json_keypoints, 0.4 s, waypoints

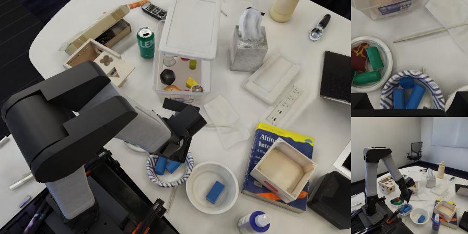R 265 -36 111, 37 17 -91, 38 -92 -2, 41. Camera 77 -204 836, 35 29 -89, 65 -76 1
{"arm": {"points": [221.1, -57.1, 220.0, 253.8, -8.0, 111.2, 277.1, -64.3, 109.8]}}

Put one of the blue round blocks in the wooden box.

{"arm": {"points": [203.0, -35.7, 215.9, 228.7, 13.7, 105.4, 256.2, -40.1, 104.3]}}
